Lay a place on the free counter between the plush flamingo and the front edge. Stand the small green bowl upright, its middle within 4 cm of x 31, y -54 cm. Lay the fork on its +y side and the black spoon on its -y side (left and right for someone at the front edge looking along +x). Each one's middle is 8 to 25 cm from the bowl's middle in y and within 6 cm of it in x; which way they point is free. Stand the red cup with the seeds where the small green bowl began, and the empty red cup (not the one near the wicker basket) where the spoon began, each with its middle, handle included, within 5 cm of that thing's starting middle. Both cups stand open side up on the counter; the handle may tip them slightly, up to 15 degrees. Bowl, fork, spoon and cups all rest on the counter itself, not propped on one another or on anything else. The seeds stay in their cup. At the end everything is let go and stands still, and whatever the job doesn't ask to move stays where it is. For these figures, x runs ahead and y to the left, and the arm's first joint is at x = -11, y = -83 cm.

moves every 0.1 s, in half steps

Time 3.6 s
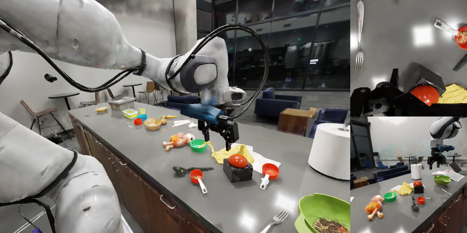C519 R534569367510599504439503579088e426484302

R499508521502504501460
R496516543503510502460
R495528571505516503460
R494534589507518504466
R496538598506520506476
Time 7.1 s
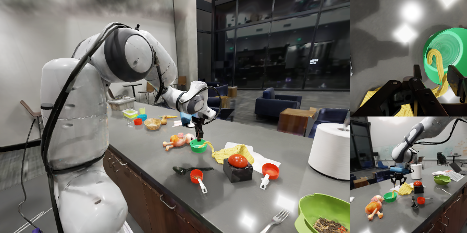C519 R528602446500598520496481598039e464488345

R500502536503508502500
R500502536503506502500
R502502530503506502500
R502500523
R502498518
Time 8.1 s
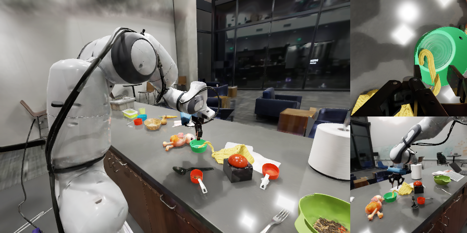C519 R528602450500598521499479598039e465490347

R499500504
hold
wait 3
R506522499
R511546498
R517574496
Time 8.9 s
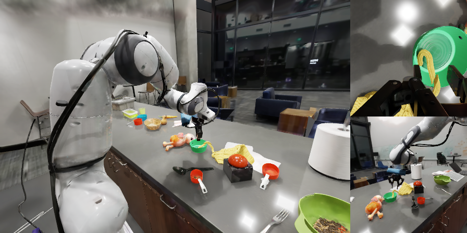C519 R528605451500598521500479598039e466491349

R518594495
R517592492
R514582490
R510570488
R508548488501494498500
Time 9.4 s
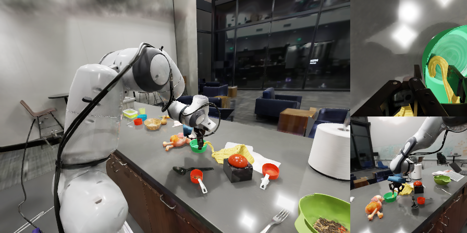C519 R530621452500598521502479598039e472496355

R505532489501494498500
R503516488501494498460
R503504488501494498460
R503500488500494500464
R502498487498494499475
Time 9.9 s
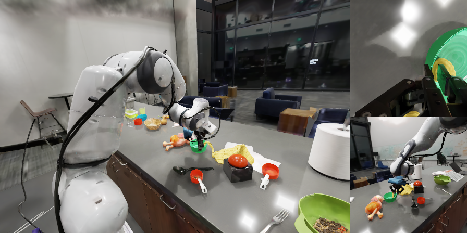C519 R531624452500598521502479598009e473497356

R502498487498494499485
R502498487498494499495
R502500487
R500500488
R498500489
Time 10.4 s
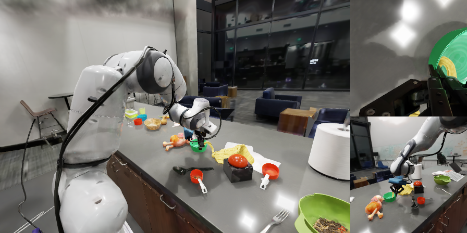C519 R531624452500598521500479598003e473497356

R497500491
R495502490
R494502491
R493486488
R493472488
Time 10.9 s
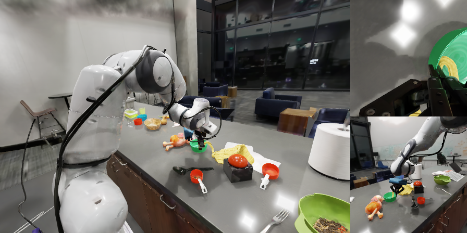C519 R531623451500598521500479598003e473497355

R492448487
R492424487
R493418488
R495420490
R495444492
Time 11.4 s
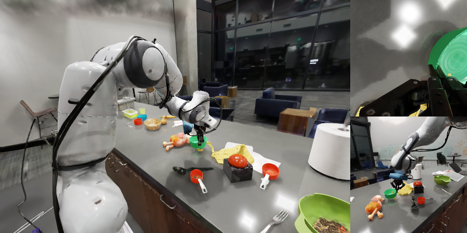C519 R530613448499598521499479598003e469493351

R498468496
R500484500
R501492503
R502494504
R503492507
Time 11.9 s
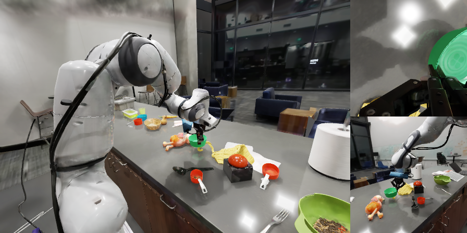C519 R529611447499598521499479598003e468491349

R503492507
R503492507
R503492507
R503494507
R501498506
R502500504
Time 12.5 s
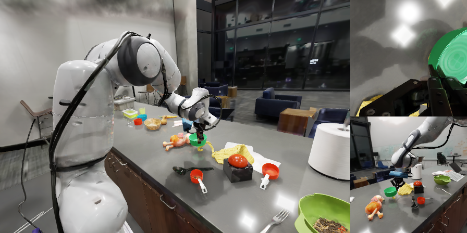C519 R530610448500598521499479598003e467491349

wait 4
R501504503
R501504503
hold
hold
hold
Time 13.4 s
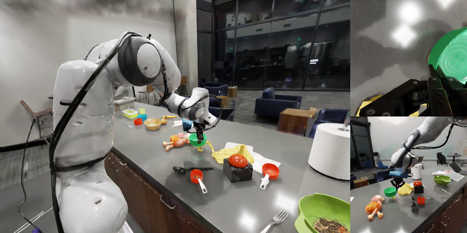C519 R529610448500598521500479598003e467491349

hold
hold
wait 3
R478498493
R455498488
R429498477
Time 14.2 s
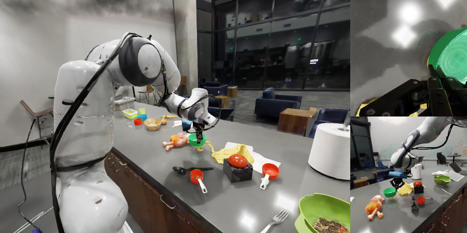C519 R527611449499598520499480598003e467491349

R408496466
R400490459
R395486456505500496496
R396484454505502496496
R396486451505502496496
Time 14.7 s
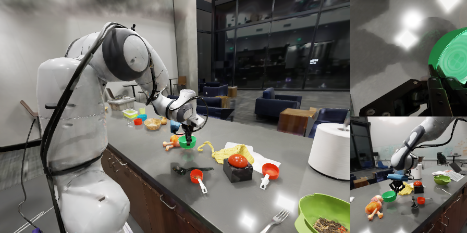C519 R512611446498598519499481598003e460488345

R425488458505502496496
R425490458507502497496
R422490459507504497496
R409492457507504497496
R428492465507504497496
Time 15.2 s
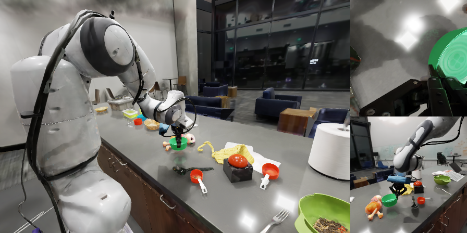C519 R496610440498598518498482598003e452484338

R424490463507502497496
R421490460507502497496
R410490458507504497496
R430492464507504497496
R429494463507504497496
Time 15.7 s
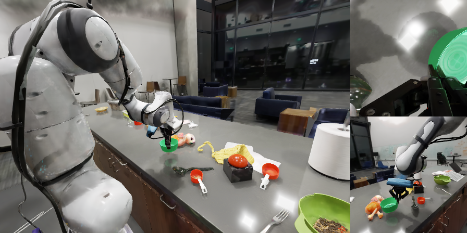C519 R482610437498598518498482598003e446482332

R426498459507504497496
R416502457507504497496
R436500463507502497496
R448518466507502497496
R462530470507504497496
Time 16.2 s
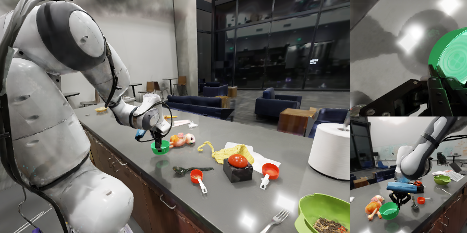C519 R469611433498598519498481598003e441482328

R468542472507504497496
R470544476506504499496
R480542482504504498496
R490538489
R497534493
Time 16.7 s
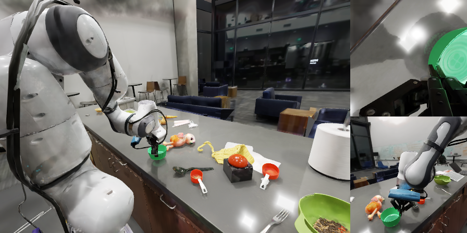C519 R464617430499598519499481598003e441482329

R502530494
R503528492
R503522492
R503520492
R503520492
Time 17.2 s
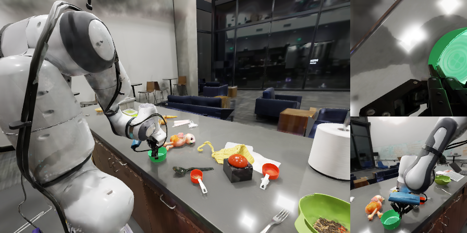C519 R464622430498598519499481598003e443482333

R504518491505500496496
R504514491505500496536
R504510491505500496536
R504506491505500496534
R504504491504500498524
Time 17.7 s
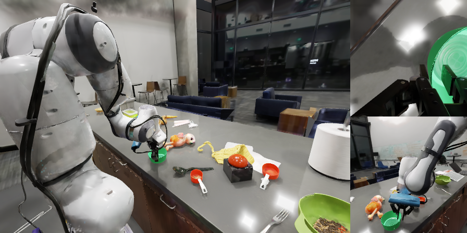C519 R464623431499598520500480598031e444483334

R504504491504500498514
R504504491
R504502491
R504500493
R504498498
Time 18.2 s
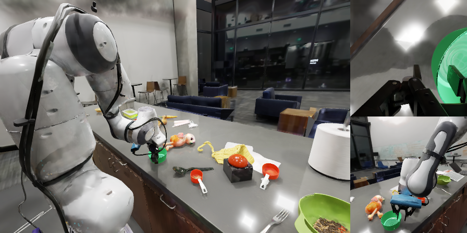C519 R464624429499598521500479598040e444483334

R503496499
R503496499
R500496500
R500496500
hold
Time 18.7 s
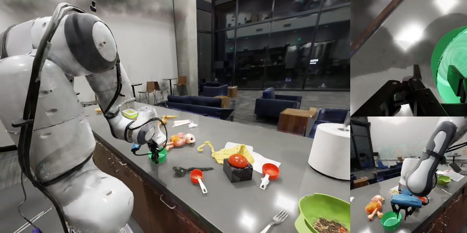C519 R464624430500598521499479598040e444483334

hold
hold
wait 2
R498476499
R498454499
R502436494497486498500
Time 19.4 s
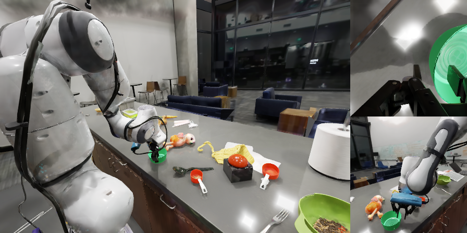C519 R464621430500598522499478598040e442482332

R505426492495470497500
R521436483495458497500
R535450475495452497500
R546470466495450497500
R551486459493448496500
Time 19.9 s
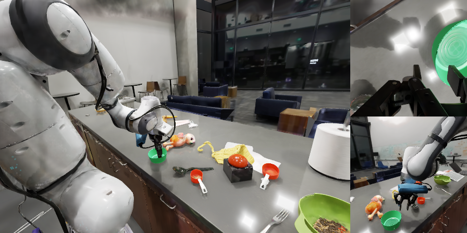C519 R470612425499598519471481594040e439481322

R554496454493448496500
R554500450493446496500
R557502446493446496500
R559500446492444495500
R559500446492444495500
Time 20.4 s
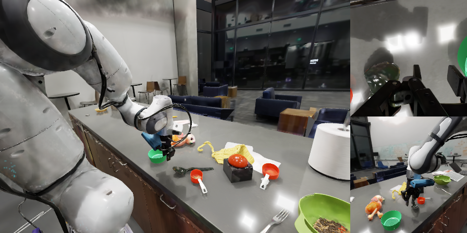C519 R481612416496599515441485579040e441481319

R562500445493444493500
R565500444493446493500
R568500444491446492500
R569500442491446492500
R570498443491444492500
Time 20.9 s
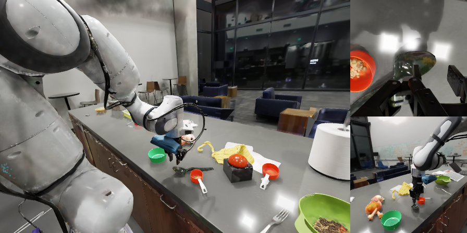C519 R492612406496599511417490554040e442481317

R572498444492444495500
R573496447492446495500
R574496448491446492500
R576496449491446492500
R576496449491446492500
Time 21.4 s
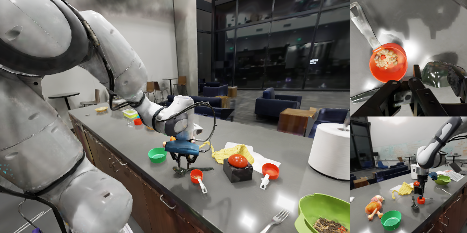C519 R503612396497600507403495522040e444481315

R576498449490446493500
R560498463492462495500
R556500465492466495500
R553500470492466495500
R553502470491468496500
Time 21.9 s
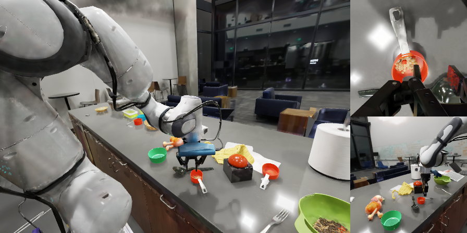C519 R511612389499600505400499497040e445481314

R548502474491476496500
R546502477491480496500
R542502480491482496500
R541502481492482497500
R540504483492484497500
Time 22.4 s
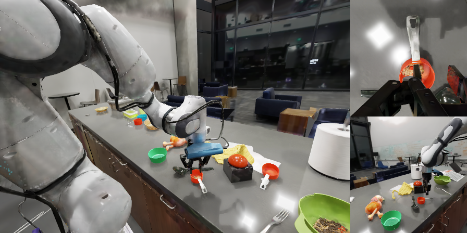C519 R515612386500600504401500484040e446481314

R540504483492486497500
R538504482492486497500
R537504484492488497500
R533502486492492497500
R530502491492496497500
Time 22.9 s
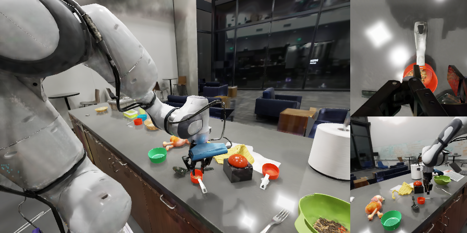C519 R518612384500600504403501478040e446481314

R526502493492496497500
R526502493492498497500
R525504495492498497500
R525504495494498498500
R520504494493500500500
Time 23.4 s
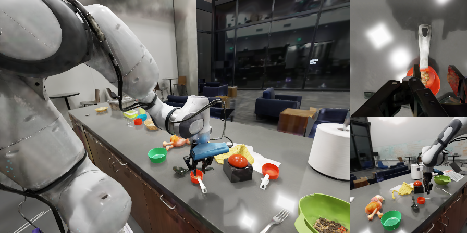C519 R519612383501600503403502476040e447481314

R514504497
R507502500
hold
hold
R494498501
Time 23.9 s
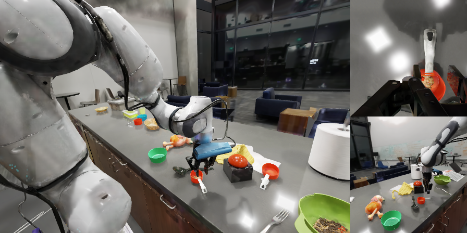C519 R521613383501600500403501476040e449481317

R494498501
R494498501
R494498501
R497498501
R497498501
R497498501
R498498499
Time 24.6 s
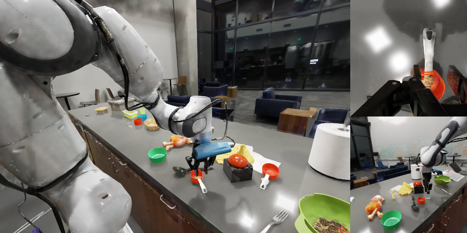C519 R521613383501600500403501476040e449481317

R495514504503498499500
R493532507503496499500
R493558507
R496582509
R500586507
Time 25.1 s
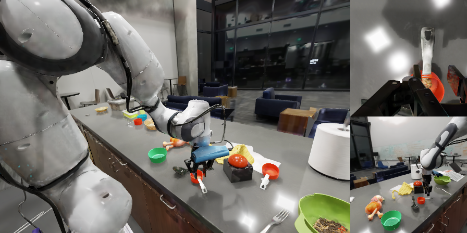C519 R520618383501600499403501476040e451481319

R503580507
R507558507
R507540507
R507524507504496498460
R507516507506496499460
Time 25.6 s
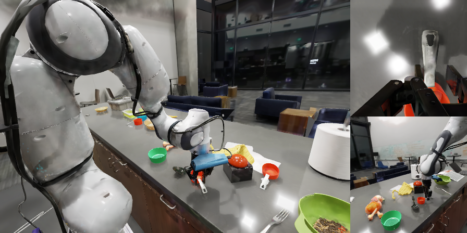C519 R519626383501600498403500476031e455482326

R507512507506496499463
R507512507506496499474
R507512507506496499483
R507512507506496499483
R505512503503496499483
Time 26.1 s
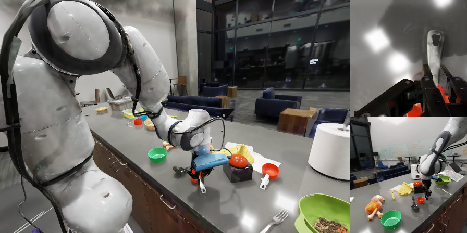C519 R520626384501600500403501475017e455482326

R502510501
R500510500
R498508499
R499508497
R498488496
R498468496
R498448496
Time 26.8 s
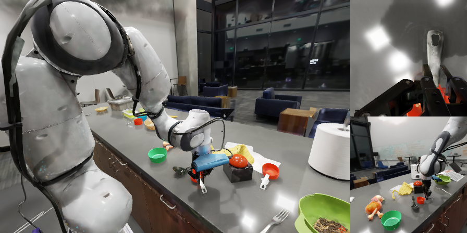C519 R520626385501600501403502474017e455482326

R498428496
R498430496
R499440494
R498454492
R499466490
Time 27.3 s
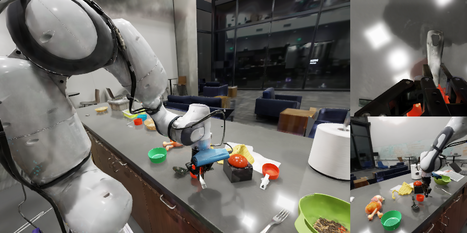C519 R520620385501600502404501473017e452482322

R498474492
R499482494
R498492499
hold
hold
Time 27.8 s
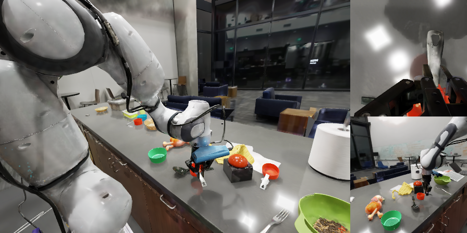C519 R520617384501600501403501474017e450481319

R502504501
R502504501
R502504501
R502504501
R502504501
R502504501
R502504501
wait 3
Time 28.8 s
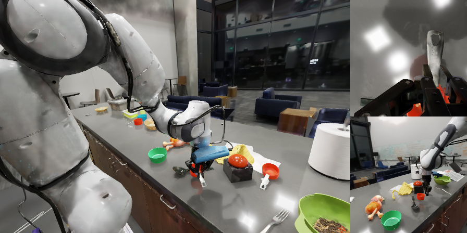C519 R520617384501600500403501474017e451481320

hold
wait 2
R504500524501506498490
R507500548501510498490
R511500574500514500490
R513504594502516501490
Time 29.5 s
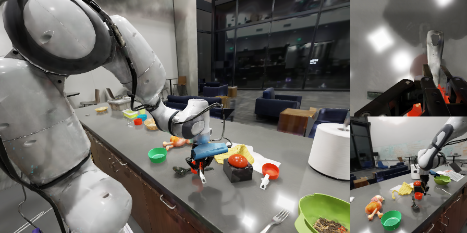C519 R521616390502600500402502478017e452482323

R513506604501518503490
R509508578501514503490
R509508578499516504490
R510508580499518504490
R510504590499520504490
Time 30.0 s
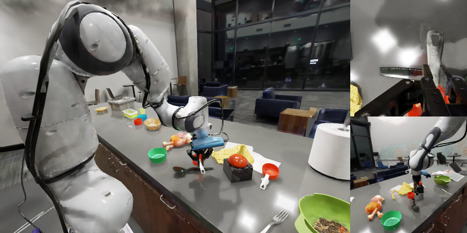C519 R524617405503600500401503488017e457484334

R507504574499514504490
R506504578499514504490
R509504582499516504490
R511502593499520504490
R507502576499516504490
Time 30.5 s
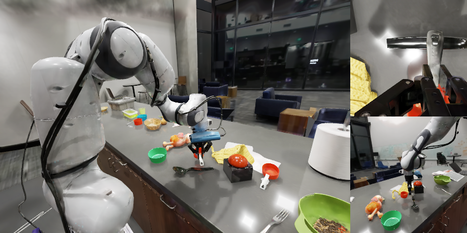C519 R526617420503600500400503497017e461487343

R510504580499516504490
R510504583499518504490
R513504594499520504490
R509504575499516504490
R510504580499516504490
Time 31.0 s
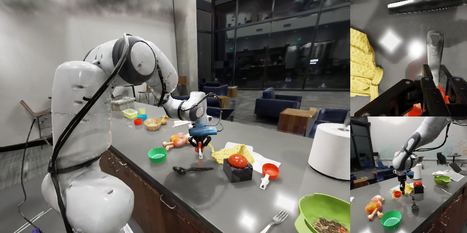C519 R528617434503600500400503506017e464492353

R510504583499516504490
R512502596499518504490
R509502578499514504490
R509512578499516504490
R510520573501516503490
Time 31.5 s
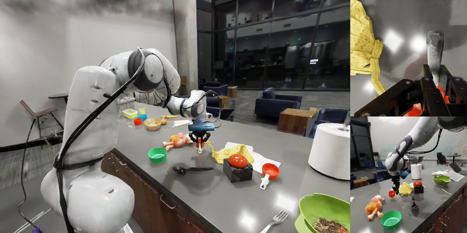C519 R530618448503600500401503515017e467498361

R509522570501516503490
R508522565499514504490
R505514547499510504490
R504518531499506504490
R501520520
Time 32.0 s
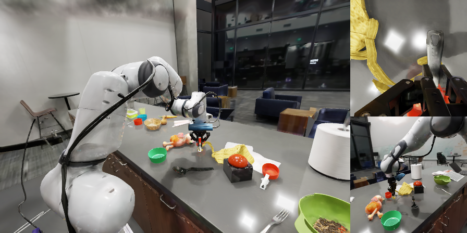C519 R532622457502600500402502521017e470504368

R498522513
R496522509
R496520509
R498514511
R498512511
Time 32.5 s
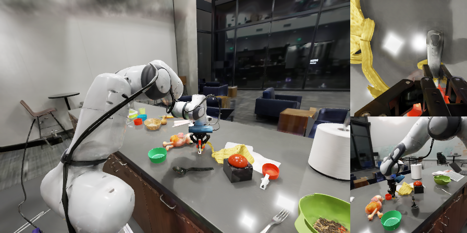C519 R532626457501600498402502521017e471506370

R500514512
R500512512
R500510512504502501523
R498510511504502501523
R498510511504502501523
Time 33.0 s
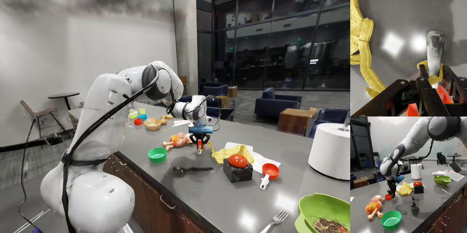C519 R531627457501600498402502521031e471507370

R501508510504502501514
R501504510
R502502508
R501500506
hold
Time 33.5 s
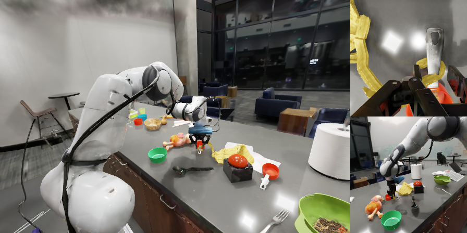C519 R531627458501600500402501522040e471507371

hold
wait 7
R501476498
R500454500
R495432492500514500500
R489418481497528501500
